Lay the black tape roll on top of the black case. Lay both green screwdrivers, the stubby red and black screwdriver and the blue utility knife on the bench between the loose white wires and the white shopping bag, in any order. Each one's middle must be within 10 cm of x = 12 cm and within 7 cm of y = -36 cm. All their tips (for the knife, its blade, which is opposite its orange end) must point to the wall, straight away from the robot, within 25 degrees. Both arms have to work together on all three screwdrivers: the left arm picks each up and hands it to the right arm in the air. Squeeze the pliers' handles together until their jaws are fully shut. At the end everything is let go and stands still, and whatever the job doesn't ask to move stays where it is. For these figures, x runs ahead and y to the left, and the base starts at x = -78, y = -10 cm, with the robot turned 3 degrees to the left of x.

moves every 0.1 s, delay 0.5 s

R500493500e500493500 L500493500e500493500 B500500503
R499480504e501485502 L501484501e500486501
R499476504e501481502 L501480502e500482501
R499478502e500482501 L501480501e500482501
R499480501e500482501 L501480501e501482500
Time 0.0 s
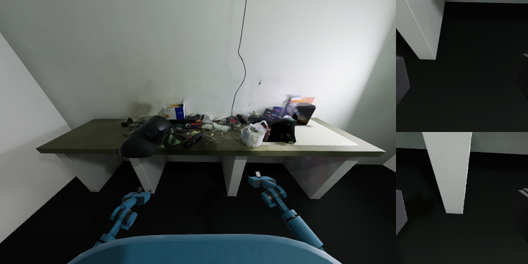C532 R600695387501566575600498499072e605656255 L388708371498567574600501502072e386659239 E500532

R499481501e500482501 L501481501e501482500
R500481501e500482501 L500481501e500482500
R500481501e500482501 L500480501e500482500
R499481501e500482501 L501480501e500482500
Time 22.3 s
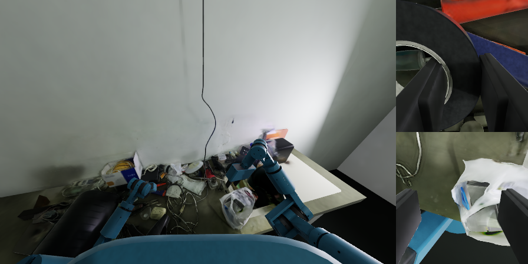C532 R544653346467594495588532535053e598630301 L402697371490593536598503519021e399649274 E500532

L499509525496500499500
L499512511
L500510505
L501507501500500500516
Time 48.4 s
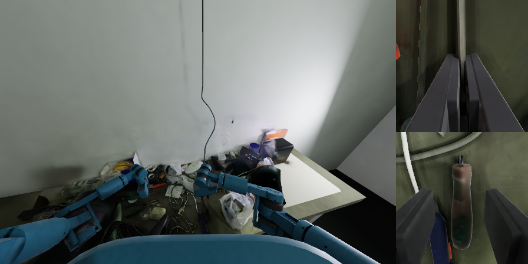C532 R506692348498600502598501519033e571617308 L396714369499600500535500406003e367626300 E500532

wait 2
L500486500
L500472500
L506467499500498499498
L513466497498496497498
L525466493495494495498
L536466489494491493498
R495495500501503506500 L544467487492489490498
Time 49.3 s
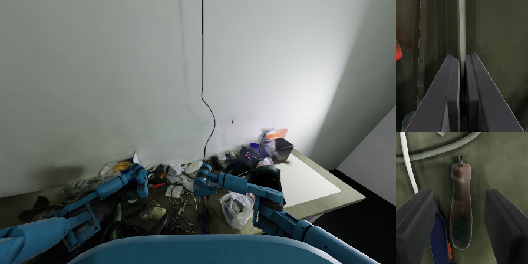C532 R506692348498600502598501519033e571617308 L397709368499600500535500406003e367625300 E500532

R490491500502506511500e523506502 L547468486490487489498
R487487498503509515507e530511499 L548474486490486489498
R486485499503511518507 L548480486489485488498
R483483498503511521508 L548485485487483486498
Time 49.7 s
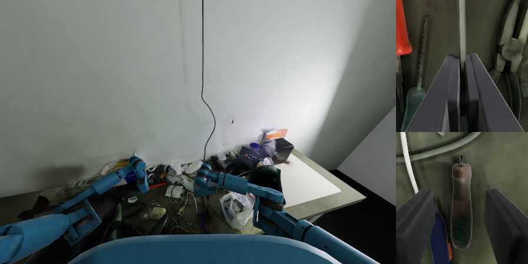C532 R506692348498600502598501519033e573617308 L406694364506600493544491411003e367623303 E500532

R482482498504513522505 L549488484486482485498
R481481497504513523507 L549490483486482485498
R481481497504513523505 L549491483486482485498e524521484
R482482497503513522507 L548492484487483486498e526523481
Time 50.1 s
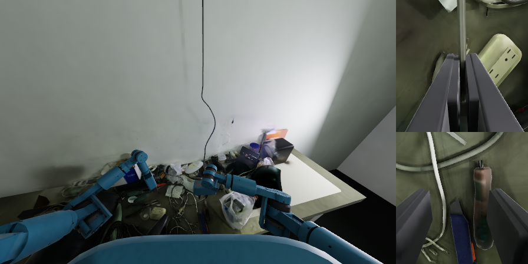C532 R500687348477597508597523506040e583623306 L427683358526594481559468426003e375624305 E500532

R482483496503512522505 L548492484487484487498
R485486497503511519506 L541495486491488490498
R487488497502509516500 L537499487494492493498
R490490497502507512500 L531500489496495496498
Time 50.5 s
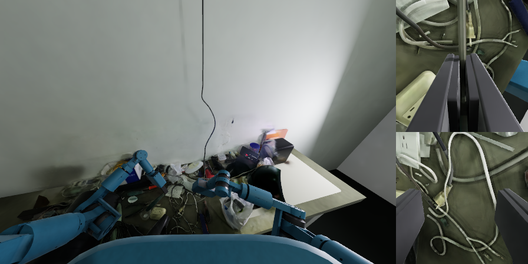C532 R491678348448583522583555490050e593634295 L448679351553581473566441454003e383630301 E500532

R492493497501505509500 L524501491497497497497
R495496498500503505500 L513501495
L503500498
hold
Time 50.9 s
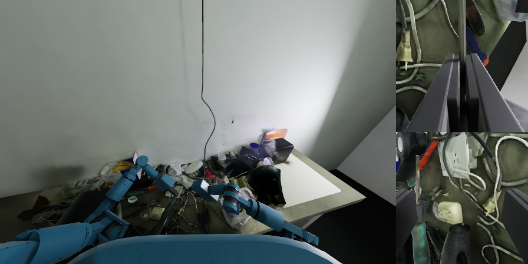C532 R485671348431563536561577481059e596644281 L466677345569567474563426476003e392638294 E500532

hold
hold
R491507504499501501471
R481514509497501502471
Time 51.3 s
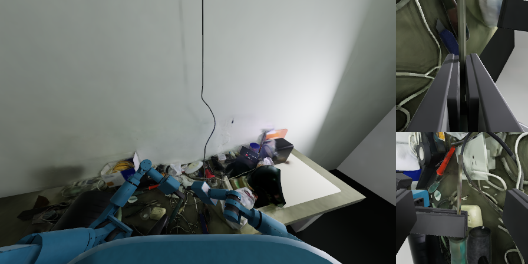C532 R483670348429557541553582479059e595648274 L473677342572565474561424480003e396641291 E500532

R481514509497501501479
R484513509499501500491
R486509506
R490506505e495494509
R495503503500500499473e500495508
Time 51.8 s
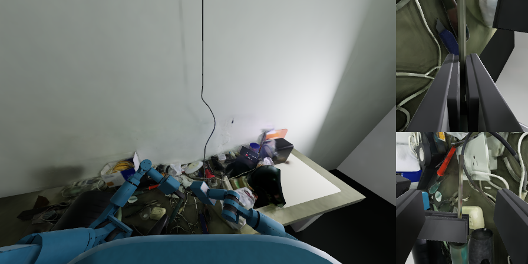C532 R479673349428557540552582476035e592648274 L473677342572565474561424480003e396641291 E500532

R500500501500500499473
R500499500500500500486
hold
hold
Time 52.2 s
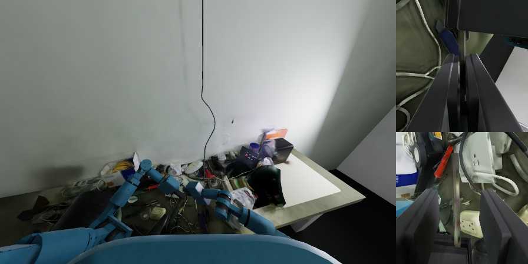C532 R473677352428557540551582475027e587647276 L473677342572565474561424480003e396641291 E500532

hold
hold
hold
hold
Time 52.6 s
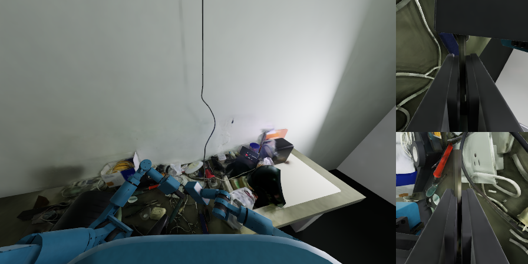C532 R473678352428557540552582475002e587646277 L473677343572565474561424480003e396641291 E500532

hold
L500500500500500500514
L500500500500500500512
L500499500500500500506
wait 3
R507505498 L490491504500500500510
R514511496500499499498 L479482507500500501510
R522514499499496493498 L468485511503503503512
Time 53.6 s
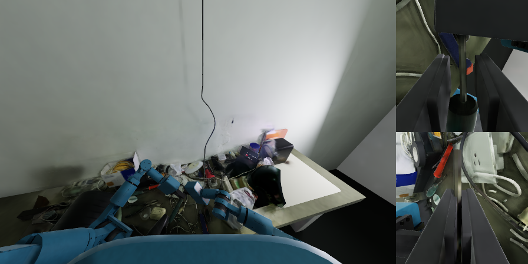C532 R473678352428557540552582475002e587646277 L473677343572565474561424480015e396641291 E500532

R527513503498494488498 L460491512506507504508
R534512509497491483498 L450503513510511508505
R540513512497488478498 L443513514514515511500
R542511513497488477498 L442515514514516512500
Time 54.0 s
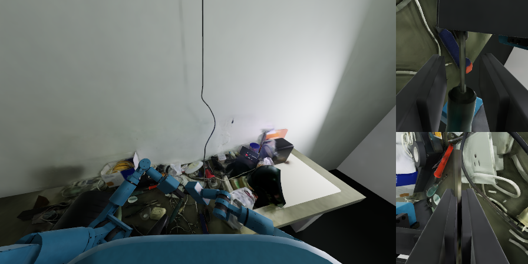C532 R475679352428557540552582476002e589645279 L469673344572565474562424480025e393639293 E500532

R544513514497488476498 L441516514514516513500
R544512515498487476498 L441516513514517512500
R544513513497487475498 L441516513514517512500
R541515513497488476498 L441516514514516512506
